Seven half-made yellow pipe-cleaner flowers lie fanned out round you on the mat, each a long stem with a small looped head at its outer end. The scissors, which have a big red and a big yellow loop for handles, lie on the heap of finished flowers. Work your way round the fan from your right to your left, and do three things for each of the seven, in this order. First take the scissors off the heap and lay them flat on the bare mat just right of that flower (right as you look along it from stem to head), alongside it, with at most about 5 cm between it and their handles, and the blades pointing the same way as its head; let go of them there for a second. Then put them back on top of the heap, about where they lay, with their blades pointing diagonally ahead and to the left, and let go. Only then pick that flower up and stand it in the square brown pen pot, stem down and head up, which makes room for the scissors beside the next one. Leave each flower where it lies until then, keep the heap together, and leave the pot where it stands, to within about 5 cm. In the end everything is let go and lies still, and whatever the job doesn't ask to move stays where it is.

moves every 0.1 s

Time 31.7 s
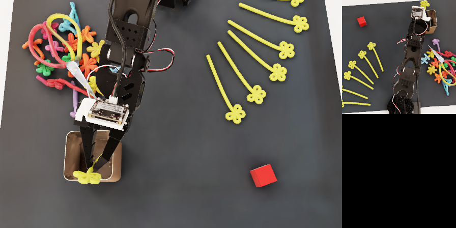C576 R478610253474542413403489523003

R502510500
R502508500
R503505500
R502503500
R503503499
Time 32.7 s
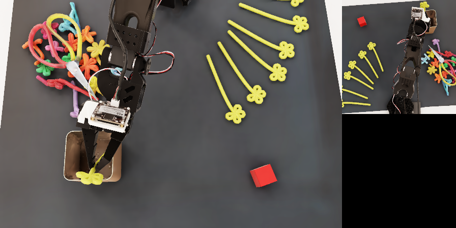C576 R478612254474543413403488523003

hold
hold
R500500500500500500511
R500500500500500500511
R503498508504500499508
R506495517508500498500
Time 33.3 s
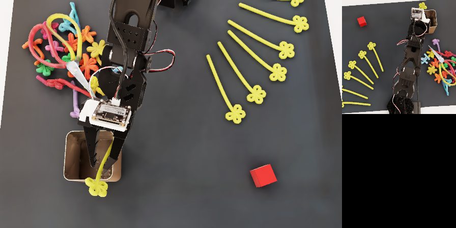C576 R479613256475546415403488522013

R507491525511502495500
R507492529512504492500
R504494525510507489512
R500497522508511487512
R497499519506513486508
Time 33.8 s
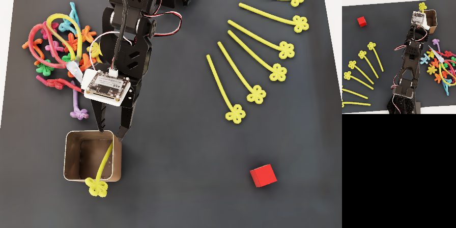C576 R481610268477565428404499529023

R495500516505514487500
R494501514504515487500
R494501512503516487500
R493501511502516488500
R492501510502516489500
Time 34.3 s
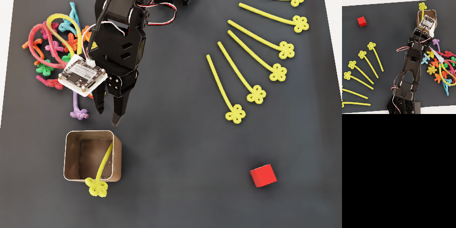C576 R479613275477577440417517553024

R493501510502516489500
R493502509502517489500
R492502509501517489500
R492502509501517489500
R493502509502517489500
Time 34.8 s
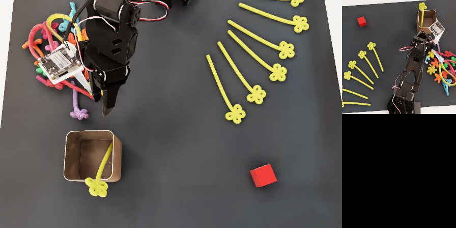C576 R476614279477583449440529575024

R493502509501517490500
R493503509502518490500
R494504509502518490500
R494503509502518490500
R493503510502518490500
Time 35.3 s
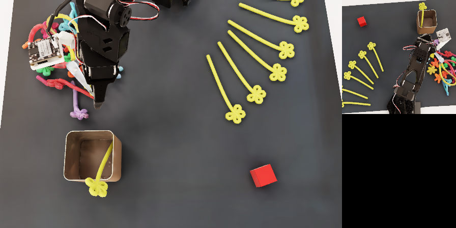C576 R473616283478589459472534590024

R493503509502518491500
R494503509502518491500
R494503509502518492500
R494503509502518492500
R494503509502519492500
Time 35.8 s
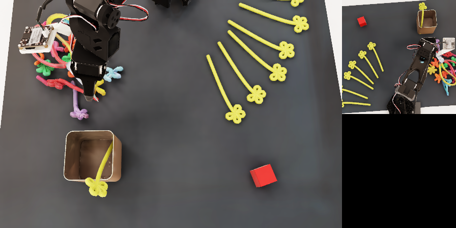C576 R470618287481593469506533594024

R495503509502519492500
R495503509503519492500
R495503509503519492500
R495502509502519493500
R495502509502518494500
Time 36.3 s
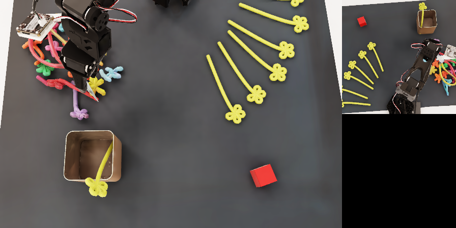C576 R468620291485597479540525588024

R496501506502511496500
R497501505502510496500
R497502507502514495500
R497502507502513496500
R497501507502513496500
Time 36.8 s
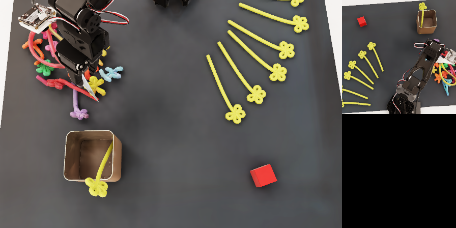C576 R467622294488598485558519579024

R497502507502515496500
R497501506502513496500
R498500504502507498500
R498499502
R499499502
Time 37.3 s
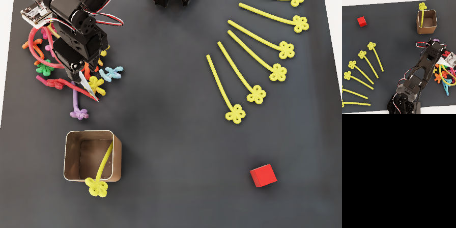C576 R466622295490599488568515572024

R499499502
R499499502
R500499502
hold
hold
hold
